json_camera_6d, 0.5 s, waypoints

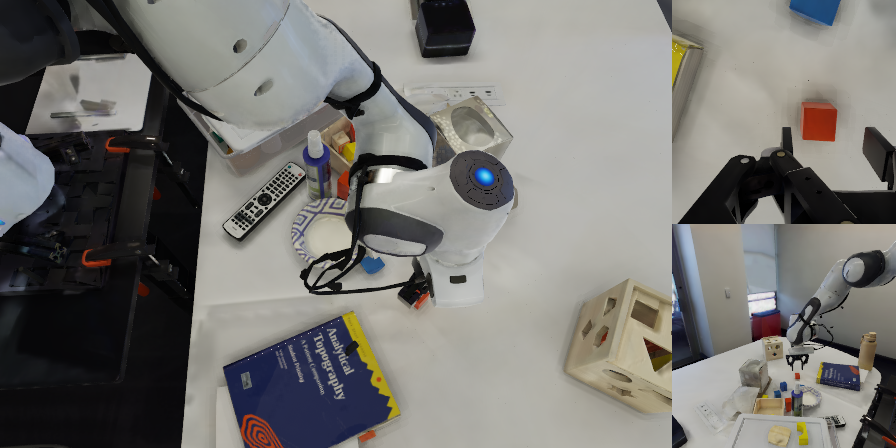R 147 105 740, -1 44 90, 67 -66 33, 55. Camera 783, -1 -44 -90
{"arm": {"position": [0.147, 0.105, 0.740], "rotation": [-0.742, -0.605, 0.289, 0.671, -0.663, 0.332], "gripper": 0.055}}

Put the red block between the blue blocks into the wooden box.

{"arm": {"position": [0.151, 0.123, 0.770], "rotation": [-0.747, -0.595, 0.296, 0.665, -0.670, 0.331], "gripper": 0.055}}
